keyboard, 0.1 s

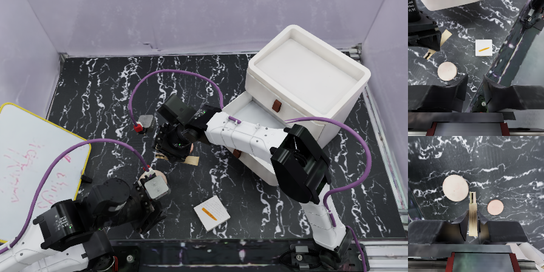R -120 865 453, -56 82 9, 19 2 98, 20. L -136 811 276, 70 59 40, 50 0 -87, 39. Camera 950, -3 86 51, 100 3 0

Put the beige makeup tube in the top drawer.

R> d12 r6 s6 x20
